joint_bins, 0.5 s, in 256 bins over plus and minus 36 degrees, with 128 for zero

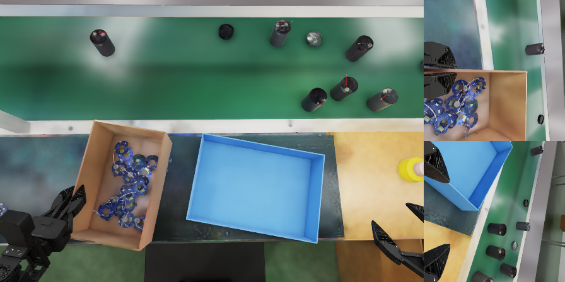R joints 31 -8 -60 -140 -1 42 79, 271 -443 233, 75 31 -59, 40 -91 3, 92. L joints 44 27 35 -150 44 57 -1, 335 333 162, 74 -14 -66, -18 -98 0, 4. Camera 311 -6 865, 21 -2 -98, -1 -100 2

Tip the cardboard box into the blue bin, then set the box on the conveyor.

128 128 128 128 128 128 128 255 116 144 142 126 152 144 125 0
